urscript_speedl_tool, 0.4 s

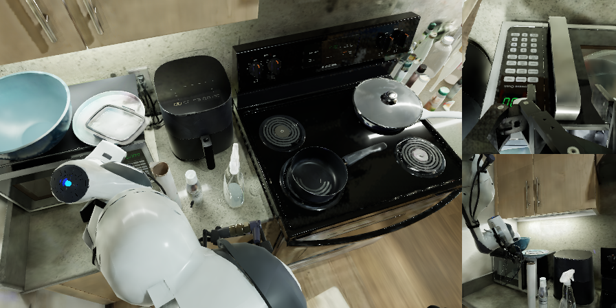R -345 752 409, -16 84 52, -95 1 -30, 62. Camera 1007, 0 84 54, 100 0 0

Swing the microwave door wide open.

speedl(in_tool([0.008, 0.010, 0.014, 0.01, -0.05, 0.00]), a=5)
rq_move(74)
